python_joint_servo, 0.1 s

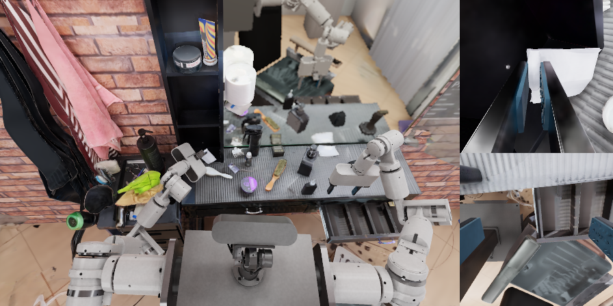R joints -39 52 68 -99 59 131 31, 405 -422 120, -1 0 -100, 0 -100 0, 94. L joints -105 -94 131 -109 11 71 17, 595 180 93, 76 -32 -57, -63 -60 -49, 8. Camera -128 48 1168, 56 1 -83, 3 -100 2
right.servo_j([-0.674, 0.903, 1.193, -1.728, 1.033, 2.283, 0.537])
right.gripper.move(0.094)
left.servo_j([-1.840, -1.639, 2.290, -1.899, 0.188, 1.231, 0.303])
left.gripper.move(0.008)

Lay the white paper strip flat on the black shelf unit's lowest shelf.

left.servo_j([-1.810, -1.710, 2.301, -1.832, 0.339, 1.179, 0.235])
left.gripper.move(0.000)
